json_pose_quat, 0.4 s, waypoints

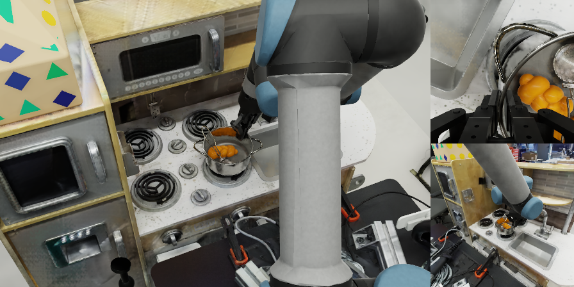R 641 -21 161, 6 20 -98, -50 85 14, 6. Camera -173 359 1121, 62 -23 -75, -35 -94 0
{"arm": {"position": [0.641, -0.021, 0.161], "rotation": [0.053, -0.258, 0.961, 0.087], "gripper": 0.006}}

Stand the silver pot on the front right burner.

{"arm": {"position": [0.642, -0.022, 0.146], "rotation": [0.056, -0.255, 0.962, 0.084], "gripper": 0.000}}
